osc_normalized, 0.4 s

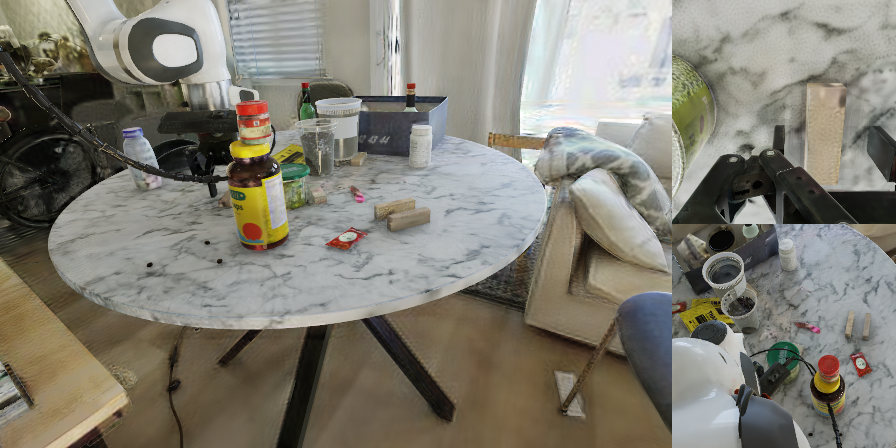R 495 -39 16, 1 0 -100, -53 85 0, 64. Camera 92 -649 280, 69 57 -45, 61 -79 -6

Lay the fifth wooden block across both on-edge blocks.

[-0.002, 0.001, 0.001, -0.005, 0.000, 0.006, 0.55]
